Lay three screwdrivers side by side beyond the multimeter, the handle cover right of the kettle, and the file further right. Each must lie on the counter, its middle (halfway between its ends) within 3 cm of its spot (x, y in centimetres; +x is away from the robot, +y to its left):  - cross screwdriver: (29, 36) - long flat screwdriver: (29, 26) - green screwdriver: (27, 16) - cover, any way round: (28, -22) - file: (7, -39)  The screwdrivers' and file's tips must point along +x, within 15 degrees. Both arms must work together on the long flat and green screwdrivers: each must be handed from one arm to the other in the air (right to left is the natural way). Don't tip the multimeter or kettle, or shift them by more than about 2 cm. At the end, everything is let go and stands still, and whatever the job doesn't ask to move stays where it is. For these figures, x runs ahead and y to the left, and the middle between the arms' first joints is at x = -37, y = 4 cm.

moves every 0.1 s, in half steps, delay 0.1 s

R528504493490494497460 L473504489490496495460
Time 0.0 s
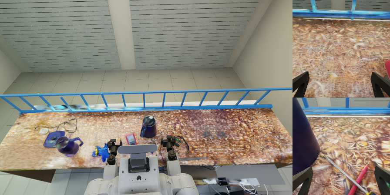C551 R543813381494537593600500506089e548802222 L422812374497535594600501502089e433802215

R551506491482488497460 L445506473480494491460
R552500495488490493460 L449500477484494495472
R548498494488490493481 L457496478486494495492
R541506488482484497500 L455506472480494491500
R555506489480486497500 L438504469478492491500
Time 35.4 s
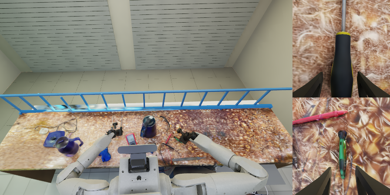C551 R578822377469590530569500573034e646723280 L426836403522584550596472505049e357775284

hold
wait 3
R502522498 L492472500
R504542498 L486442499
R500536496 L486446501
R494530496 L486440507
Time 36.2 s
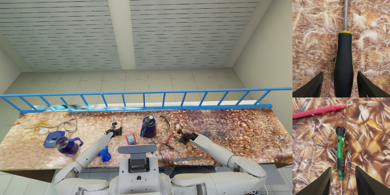C551 R579828377470591529569500572034e646725280 L424831402522584549596472506049e355773284

R496524502 L488444501
R500524504 L494446496
R500520502 L494454498
R498516498 L492460502e480468507
R498514500 L496468500e480468509
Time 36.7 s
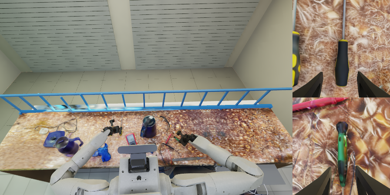C551 R579834376470591529569500572034e645728281 L421818403522584549596472506049e351767284

R500510502 L492470502
R498508502 L494472504
R498506502 L498478502
R498508502 L500482500
R500506500 L500484500e488478507
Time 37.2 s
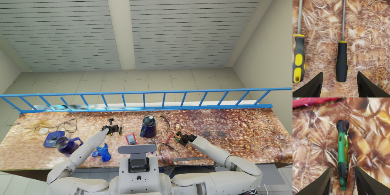C551 R579836376470591529569500572034e644730282 L420814403521584549596472506049e348763285

R500506500 L500490500e488476509
R500506500 L498488504
R500506502 L500490504
R498506500 L504494500
R498504502 L506496500
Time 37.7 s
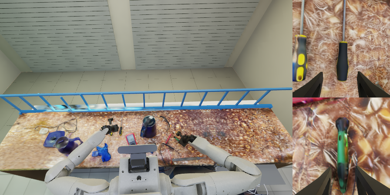C551 R579837376470591529569500572034e644731282 L419813402521585549596473506049e347760286

L504498500
Le496492504
Le496492504
L498496502
hold
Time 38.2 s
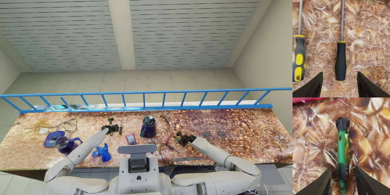C551 R579837376470591529569500572034e644731282 L420812403521584550596472505049e346759287

hold
L500504498
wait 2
R500500502500502500466
R500500500500502500465
R502500504502502498479
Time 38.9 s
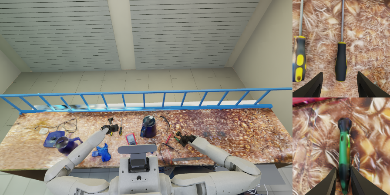C551 R578837376469591529569501572015e644731282 L419812403521584550596472505049e346759287

R504500502502500498485
R504500502500500498485
R504500502500500500485
R502478502
R504458502
R504438500
R502424504
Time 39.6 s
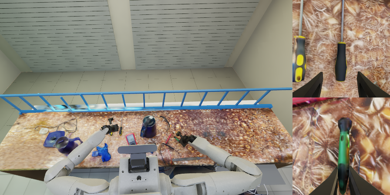C551 R579834375470591528569501572015e645728281 L419812403521584550596472505049e346759287

R502424506
R500432502
R500458498
R498480498
R498494498
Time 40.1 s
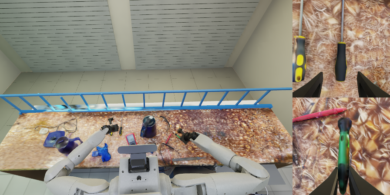C551 R579821377470591530569499572015e646721279 L419812403521584550596472505049e346759287

R496496498
R496496498
R494496498
R498496500
hold
hold
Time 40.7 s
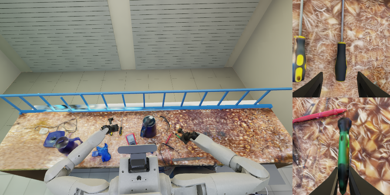C551 R579821376470591529569500572015e647720279 L419812403521584550596472505049e346758287

hold
R488472503510488497490 L516480497502508500494
R478444507518476491490 L532462494504514500494
R472424509525468489490 L551440491504522498495
R475418515527470489490 L559430489506526498500
R477420513526470491490 L559426489506526498500
R476424509524468491490 L559424489506526498500e492470530
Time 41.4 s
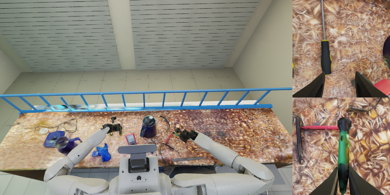C551 R572805378468587538549481585015e647714277 L431800400531583547595471488043e346756290

R475422511525468489490 L559426491506526498500e492466534
R473422513527468489490 L559420491506528498500
R471422511527468489490 L558416493508528498500
R474424509525468489490 L558420493508526498500
R470428508525468489490 L565426487506526496500e504468544
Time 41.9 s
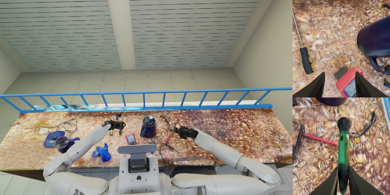C551 R565787381464581546521459589015e648709274 L444782398542580543590471466043e345750297

R463432510526468491490 L569428485506528496500e502460548
R454448508522470491490 L563426487506528498500e503458550
R448460505520472491490 L561416491508526498500e507462550
R456472504516480495490 L546432498508518498500
R448478501516478497490 L549450488506518498500
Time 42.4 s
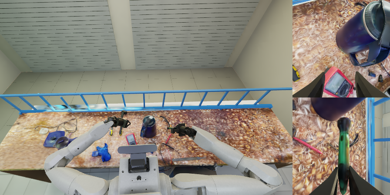C551 R555774383458575552497442582015e648708275 L458766395552577538581471448043e347744306

R442478503518474493490 L553466477504522500500e508474536
R448480505516480495490 L549474478502518500500e504464532
R442478503516478497490 L553462481506520498500e506462536
R440478503518474493490 L557448483510520497500
R450478505516480495490 L549462482508516498500
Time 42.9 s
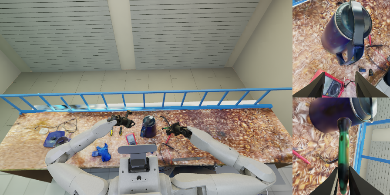C551 R545771383453571553480433572015e647714280 L468762390557576530572471437043e348739313

R444478505516480497490 L553476473504518500500e514476535
R440478503518474493490 L560484467502522500500e516468539
R448478503516478495490 L551474475504518500500
R442474503516478497490 L557456481508518496500
R440476503518476493490 L559468475506518498500
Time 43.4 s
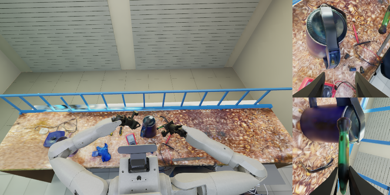C551 R531765384447566553463425555015e644723287 L481755384563574524561472426043e352733321

R450478505516480495490e482550529 L549486472504516500500e514462535
R448478503514480499490e481550527 L541492472502514500500e508450530
R454490500512482497490 L529480485504512498500e503446524
R458500494508484494490 L522468499508508498500
R464494498508486498490 L520476499506506500500
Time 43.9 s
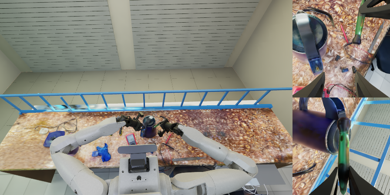C551 R521760386442562553452422540015e641731293 L490753378565574517552472419043e355727327

R478490503508490498490 L516496493e503464514
R484492503506492498490 L514502491500504500500e501454512
R484492501506494498490 L510490497
R482492501506494498490 L510474505506504498500
R482494501506494498490 L510486499e501460510
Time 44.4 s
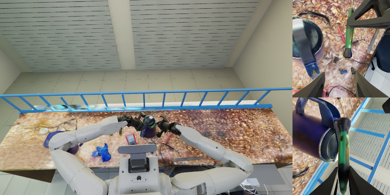C551 R516758386439560551448420531015e639735297 L493750378566573517550474417043e356719330

R484494501506492498490 L510500493e503454510
R484494501504492498490 L510496495502504502500
R490496501 L510478503506504498500
R496498502 L508488500
hold
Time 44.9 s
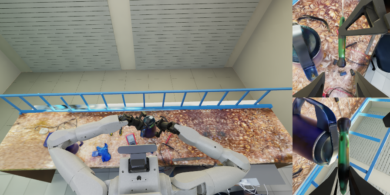C551 R513757385437559550446420527015e638737299 L495749377567572516548475416043e356714332

L500506496
L500504498
L500504498
hold
Le500492502
Le500490502
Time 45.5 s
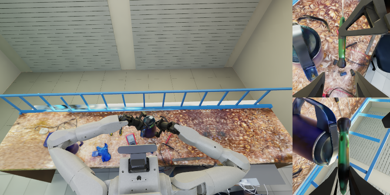C551 R513757385437559550446420527015e638737299 L495750376567573516548474416043e356714332

hold
L502490502
L502494500
L500502500
hold
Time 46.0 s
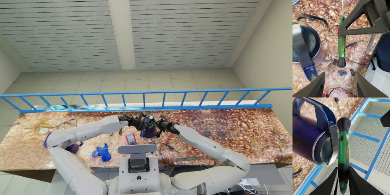C551 R513757385437559550446420526015e638737299 L495750376567573516548475416043e357713332

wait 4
L520516505
L534528510
L534526508
L526526503
L522524505e519500517
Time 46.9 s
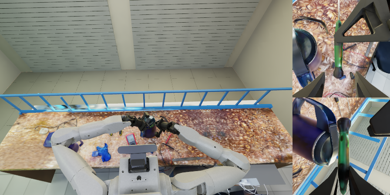C551 R513757385437559550446420526015e638737299 L501754377567573515546474415043e361715336

L519524511e519500517
L516520507
L514506509
L510508508
L510512507
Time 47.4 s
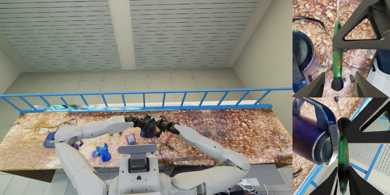C551 R513757385437559550446420526015e638737299 L504758378567573515547474416043e364715339

L510514505
L510514505
L508512504
L504510502500498502460
L500506502500498502460
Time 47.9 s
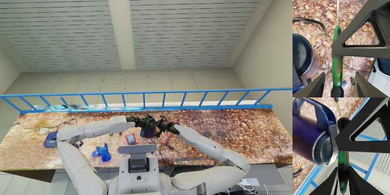C551 R513757385437559550446420526015e638737299 L507760379567573515547475415036e366716340

L498504502500500500472
L500502498498502498488
L502502496498500498488
L500502496498500500488
hold
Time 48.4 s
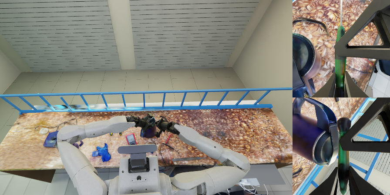C551 R513757386437560550446420527015e638737299 L507760380567573516548475416013e366716341

hold
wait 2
R500498500500500500520
R500500500500500500520
R500500500500500500517
L500500504
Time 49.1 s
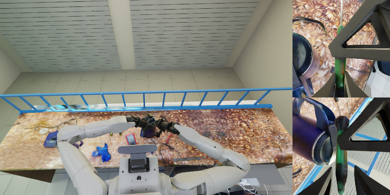C551 R513757386437559550446420526032e638737299 L507760379567573515547474416013e366717341

L500500504
hold
hold
R512492491
R527482479498502500500
R544482470496504500500
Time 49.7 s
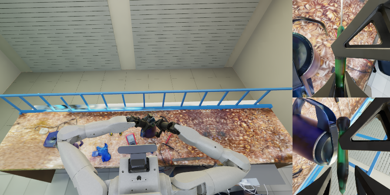C551 R514757385437560550446420527032e639735298 L507760379567573516548474416013e366717340

R552488467494506498500
R552508467490508497513 L471502511498492502490
R548518466488510497513 L443502521496486502490
R535518478490508497508 L443502519496488502490
R531522480490508497500 L437504523496486502490
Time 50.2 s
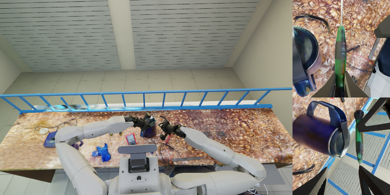C551 R524756377440563549447423535044e645721287 L501761381565574517552473419013e363716338

R529526479488508499500 L435504521494486502490
R531534478486510499500 L427502522494484502490
R523524485490506499500 L445502519498488502490e472508467
R523524485490506499500 L447500519498488502490e474508469
R527528483488508499500 L443502517494486502490
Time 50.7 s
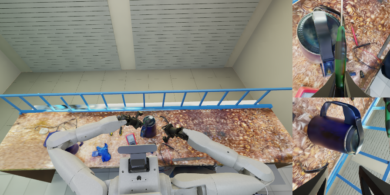C551 R531761373443568547449426545044e647714281 L487761386562576522561472426013e354716329

R533536478486510497500 L427508520492484504490
R523524485490508497500 L445506517496488502490
R521522485490508499500 L447504519496488502490
R525528481488508499500 L441504521494486502490
R531538476486510499500 L427504526494482502490
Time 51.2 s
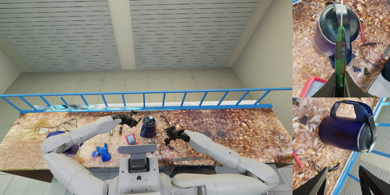C551 R536768369446573543452432556044e648709277 L473763389558578524569469435013e348716321

R525524485490508499500 L443500525498486502490
R523524487490506499500 L445500521498488502490
R527528483488508499500 L441502519496486502490
R533534478486510499500 L427502522494482504490
R527524485490508497500 L445502521496486504490
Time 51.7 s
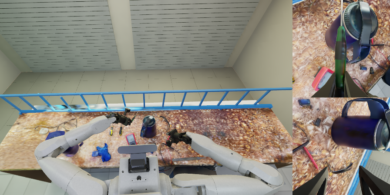C551 R542775363449577539456438565044e648704273 L458764394553580528577468445013e344716314

R529526485490508497500 L453512524496486502490e489510481
R533536478484510499500 L453526524494484502490
R531536480486510499500 L455530518494484502490
R535536480486510497500 L459552518494482504490
R535536478484512499500 L477562519494482502490
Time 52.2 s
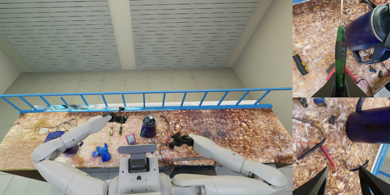C551 R548782360452581534460445574044e648700270 L448768399547582531584469455013e342717311

R533534480486512499500 L487562517494484502490
R535534480488510497500 L497568512492486502490
R533532480486510497500 L503570514492484502490e517546515
R535536478484510499500 L505576516494484502490e519554515
R523524487490506499500e498484502 L508558508494488500490
